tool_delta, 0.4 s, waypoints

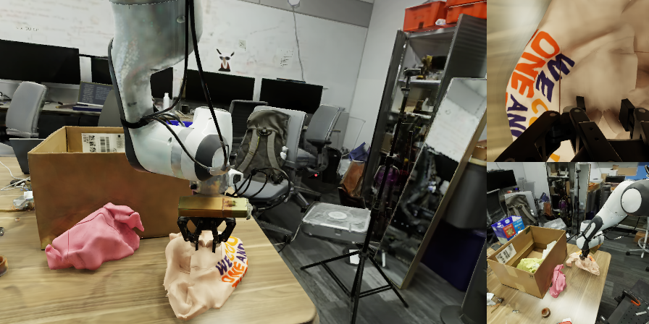R -55 401 583, 0 100 2, -99 1 -11, 33. Camera 465, 3 28 96, 100 -10 0

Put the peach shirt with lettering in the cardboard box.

R509505464499503500467
